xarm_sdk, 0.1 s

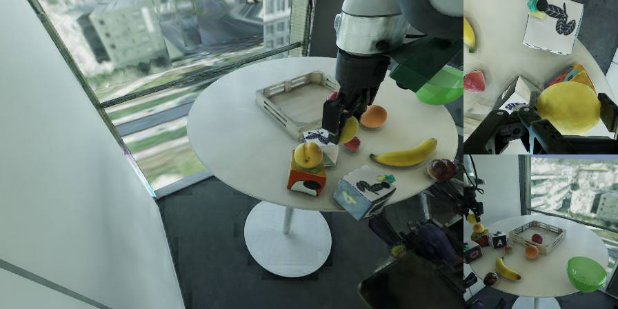R 400 189 187, -2 -2 -100, -26 97 -1, 64. Camera 156 509 496, 68 -22 -70, -41 -91 -12
arm.set_servo_cartesian([400.4, 188.5, 186.5, -179.3, -1.4, -165.1])
arm.set_gripper_position(622)

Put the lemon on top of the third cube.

arm.set_servo_cartesian([342.9, 163.3, 168.9, -180.0, 0.0, -163.6])
arm.set_gripper_position(235)
